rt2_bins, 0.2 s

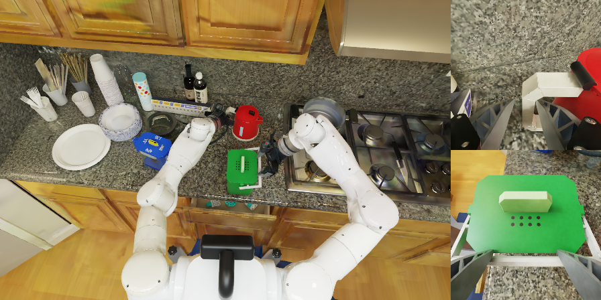R 468 -124 144, 1 51 -86, 100 -1 0, 78. L 793 12 90, 80 -35 -48, -40 -92 0, 26. Camera -104 6 1113, 55 1 -83, 3 -100 1

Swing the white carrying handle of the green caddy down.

0 127 129 146 127 129 128 0 128 128 128 128 128 128 255
